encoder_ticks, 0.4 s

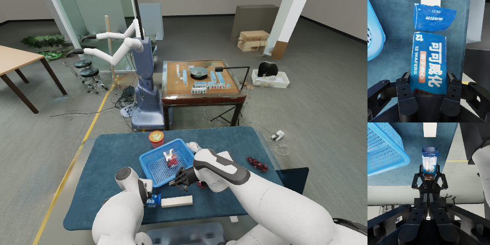R joints 27 -29 0 -162 76 130 15, 296 51 270, -3 82 -58, -100 -3 2, 1. L joints 23 -25 -35 -175 -38 148 67, 282 226 100, -2 -9 -100, -100 -3 2, 50. Camera -45 18 1063, 69 -5 -72, -7 -100 0
2351,1719,2052,200,2918,3526,2223,1,2308,1763,1655,63,1620,3729,2815,50

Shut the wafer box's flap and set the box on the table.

2369,1747,2074,223,2955,3556,2214,0,2305,1757,1668,52,1596,3734,2853,10
